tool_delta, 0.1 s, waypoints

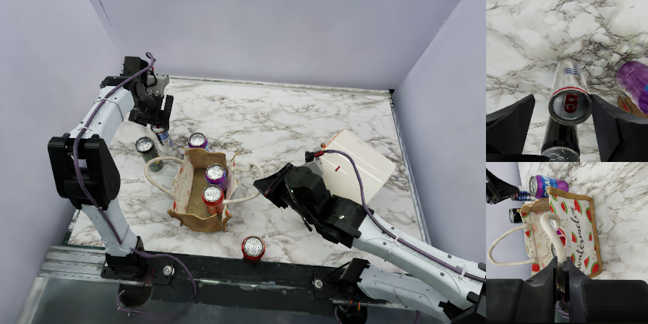R 58 655 296, -43 52 74, 61 77 -18, 9. L -273 723 540, 9 90 42, 98 0 -20, 71. Camera 855, 1 88 48, 100 -2 0

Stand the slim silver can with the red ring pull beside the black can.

R500500500501500500497 L496500504500498500502
